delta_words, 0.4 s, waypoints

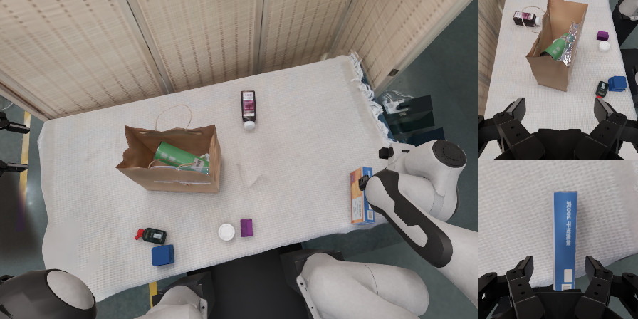R 439 857 180, -1 100 -2, 99 1 -11, 65. L -488 567 211, 56 82 12, 21 0 -98, 85. Camera 1008, 0 95 31, 100 0 0

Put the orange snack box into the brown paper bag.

R right 8 down 66 near 7 tipaway 1 tipright 1 close 1 L right 0 tipaway 0
